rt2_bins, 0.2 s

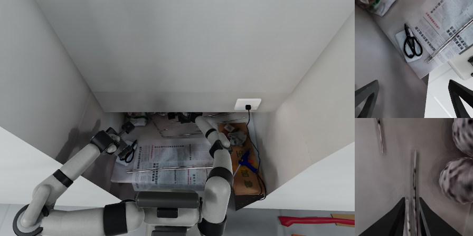R 582 -16 42, 14 33 -93, 96 19 21, 17. L 277 253 344, 31 0 -95, -63 -75 -21, 89. Camera -90 -43 1241, 50 3 -87, 3 -100 -2

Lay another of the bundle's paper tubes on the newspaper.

0 136 123 123 128 128 128 204 128 128 128 128 128 128 3
